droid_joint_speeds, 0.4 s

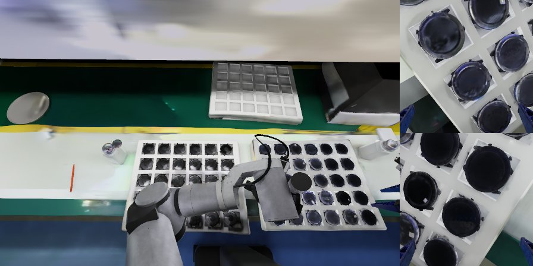R joints 14 -86 3 -94 -109 65 -130, 222 -437 97, 6 38 -92, 48 -82 -31, 103. L joints -42 25 -55 -122 43 91 35, 220 -58 97, 7 -38 -92, -48 -82 30, 103. Camera 152 199 740, 44 -1 -90, 0 -100 1

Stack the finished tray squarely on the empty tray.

[-0.21, 0.15, 0.20, 0.12, 0.14, 0.01, -0.04, 0.00, 0.07, 0.01, -0.08, 0.13, -0.08, -0.16, 0.08, 0.00]
